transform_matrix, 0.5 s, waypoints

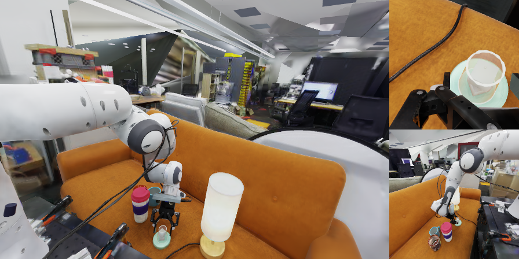R 418 -122 56, -67 -18 -72, -25 97 -1, 76. Camera -56 -428 799, 88 33 -34, 38 -92 7
matrix: -0.693 -0.253 -0.675 0.418 -0.177 0.967 -0.180 -0.122 0.699 -0.005 -0.715 0.056; gripper: 0.076

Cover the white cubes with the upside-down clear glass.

matrix: -0.693 -0.252 -0.676 0.470 -0.172 0.968 -0.184 -0.109 0.700 -0.012 -0.714 0.132
